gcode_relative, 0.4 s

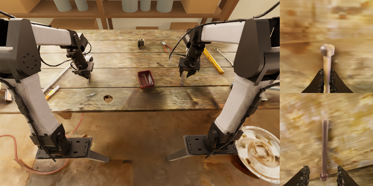R 358 -263 44, -1 -1 -100, -31 -95 1, 34. L 376 284 13, 0 0 -100, 2 -100 0, 10. Camera -83 1 556, 54 -2 -84, -2 -100 1

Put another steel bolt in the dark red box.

T1 G91 G1 X0.0 Y0.0 Z0.0 A0.0 B0.0 C0.0 S35.3
T2 G91 G1 X-1.8 Y-18.7 Z43.1 A0.2 B0.2 C2.1 S0.0
